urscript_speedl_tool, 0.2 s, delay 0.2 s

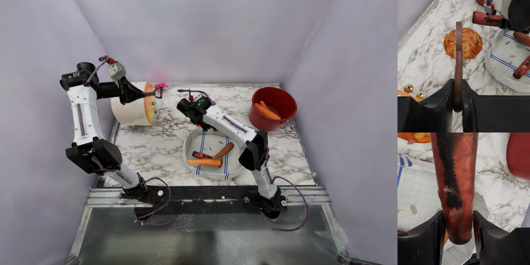R 78 676 435, 35 76 55, 81 -54 23, 35. L -238 499 471, 87 26 41, 42 1 -91, 10. Camera 853, 0 87 49, 100 0 0

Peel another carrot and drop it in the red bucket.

speedl(in_tool([0.001, 0.015, 0.074, 0.13, 0.30, -0.69]), a=5) # right
rq_move(255) # right
speedl(in_tool([0.000, 0.000, 0.000, 0.00, 0.00, 0.00]), a=5) # left
rq_move(255) # left
